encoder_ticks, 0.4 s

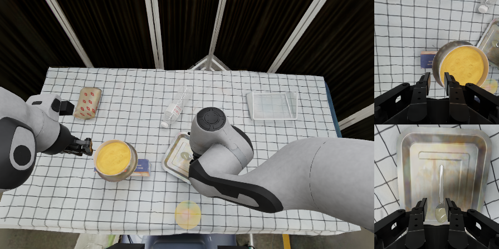R joints -27 18 49 -141 -28 150 114, 426 -46 74, -1 0 -100, -91 41 1, 30. L joints 5 -28 8 -152 -6 124 -32, 374 303 258, 2 -15 -99, 3 -99 15, 24. Camera 226 23 843, 39 -3 -92, 3 -100 4
1738,2253,2608,440,1735,3756,3350,30,2103,1735,2134,321,1975,3456,1685,24

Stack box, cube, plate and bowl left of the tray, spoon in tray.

1643,2174,2692,453,1863,3699,3213,30,2136,1741,2169,373,2012,3395,1733,24
